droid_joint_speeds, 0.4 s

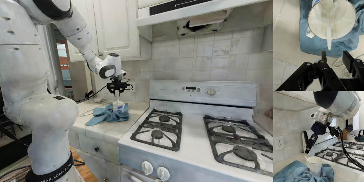R joints 22 -7 4 -141 33 157 -53, 503 256 166, 29 38 -88, -78 62 1, 31. Camera -41 -458 396, 72 66 -22, 67 -74 -4

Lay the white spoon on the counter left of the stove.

[0.04, 0.16, 0.01, 0.06, 0.18, 0.10, -0.20, 0.63]
